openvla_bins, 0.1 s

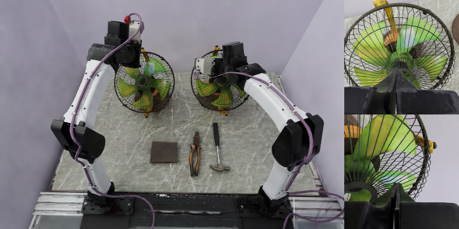R 214 -208 857, -19 -35 92, 2 -94 -35, 0. L -135 -210 812, 22 -31 92, 97 20 -17, 0. Camera 872, -3 -57 -82

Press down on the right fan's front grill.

128 128 128 128 128 128 0 128 128 128 128 128 128 0
